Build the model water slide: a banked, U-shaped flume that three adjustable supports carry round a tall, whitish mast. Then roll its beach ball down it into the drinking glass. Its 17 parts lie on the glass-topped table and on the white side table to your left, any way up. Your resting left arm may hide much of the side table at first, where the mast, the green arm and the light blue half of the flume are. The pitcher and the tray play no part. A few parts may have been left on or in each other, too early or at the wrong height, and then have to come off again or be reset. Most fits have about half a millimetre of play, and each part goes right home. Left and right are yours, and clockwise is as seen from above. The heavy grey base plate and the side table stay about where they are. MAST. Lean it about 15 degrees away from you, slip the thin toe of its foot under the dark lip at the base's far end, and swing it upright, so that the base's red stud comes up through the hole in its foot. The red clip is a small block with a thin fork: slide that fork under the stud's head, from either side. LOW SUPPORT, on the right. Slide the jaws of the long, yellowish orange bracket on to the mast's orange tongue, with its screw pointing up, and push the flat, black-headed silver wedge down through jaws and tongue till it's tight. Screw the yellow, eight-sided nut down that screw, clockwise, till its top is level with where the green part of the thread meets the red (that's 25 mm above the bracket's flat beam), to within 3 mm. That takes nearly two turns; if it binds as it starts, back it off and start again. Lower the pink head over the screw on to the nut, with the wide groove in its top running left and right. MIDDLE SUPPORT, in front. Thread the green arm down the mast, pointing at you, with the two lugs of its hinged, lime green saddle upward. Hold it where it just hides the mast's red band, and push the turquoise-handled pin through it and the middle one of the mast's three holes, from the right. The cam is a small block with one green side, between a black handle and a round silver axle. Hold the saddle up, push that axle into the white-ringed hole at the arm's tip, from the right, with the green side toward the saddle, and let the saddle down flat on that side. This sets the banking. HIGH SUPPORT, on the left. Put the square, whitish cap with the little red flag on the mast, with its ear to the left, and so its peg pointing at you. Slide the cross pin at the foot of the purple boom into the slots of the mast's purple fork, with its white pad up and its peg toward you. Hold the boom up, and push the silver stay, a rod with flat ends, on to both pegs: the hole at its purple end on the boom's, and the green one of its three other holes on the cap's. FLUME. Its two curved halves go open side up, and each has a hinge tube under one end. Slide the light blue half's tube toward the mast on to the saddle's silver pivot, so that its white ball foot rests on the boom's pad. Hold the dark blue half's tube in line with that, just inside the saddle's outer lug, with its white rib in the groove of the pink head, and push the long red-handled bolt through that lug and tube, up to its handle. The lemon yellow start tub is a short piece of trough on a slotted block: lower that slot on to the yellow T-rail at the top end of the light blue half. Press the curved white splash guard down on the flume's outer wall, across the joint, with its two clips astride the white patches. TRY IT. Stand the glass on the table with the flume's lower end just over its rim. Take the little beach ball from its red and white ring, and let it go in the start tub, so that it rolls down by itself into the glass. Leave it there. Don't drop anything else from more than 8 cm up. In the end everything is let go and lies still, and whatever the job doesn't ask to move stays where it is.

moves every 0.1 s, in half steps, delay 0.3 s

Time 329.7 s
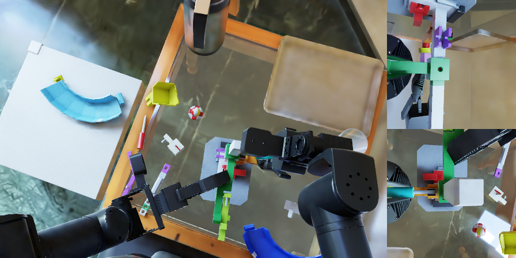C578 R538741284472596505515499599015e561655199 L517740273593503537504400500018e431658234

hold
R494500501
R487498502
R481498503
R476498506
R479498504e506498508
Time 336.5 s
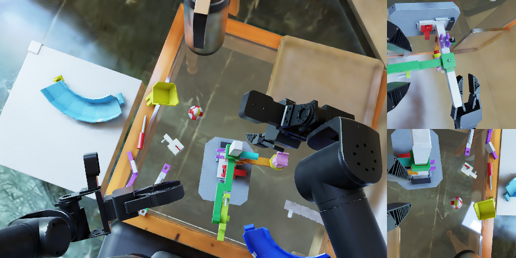C578 R531729298462592513527498596031e566652208 L491736267597511523517405472045e403652231

L498508521523528513500
Re512494505 L498508521523528513500
Re514494506 L496508522524526512500
L498510519523526513500
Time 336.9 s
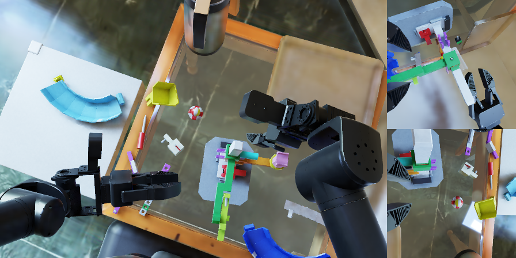C578 R531729299463592513527498596031e567652208 L490737269598517506518414453045e402651239

L498510519523526513500
L497508520524526512500
L498508519523528513500
L497508520523528513500
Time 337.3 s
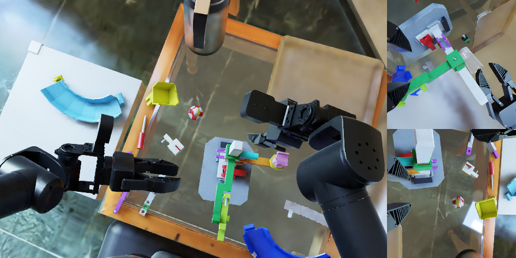C578 R532729299463592513527498596031e568651208 L490739273596527490514424436045e402649248

L500506522523526510500
L498508519522526511500
L498508519523526513500
Re512494505 L499506521524528512500
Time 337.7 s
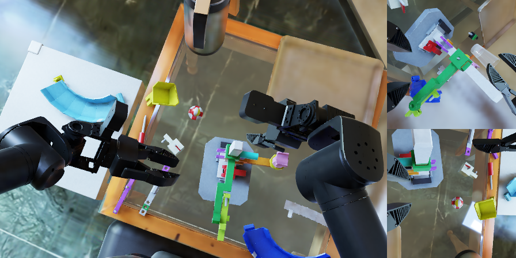C578 R531729298463592513527498596031e568651209 L489741276589538476506437422045e402647255

Re513494507 L498506519523528510500
L499508521523526513500
L498508519523526513500
L501504520523528510500
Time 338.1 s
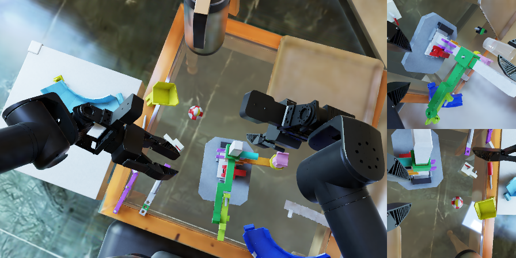C578 R531729298463592513527498596031e569651209 L488743279579551467494451413045e404644262

L498508519522528511500
L498508519523526513500
L502506517524526512500
L502506517523528510500
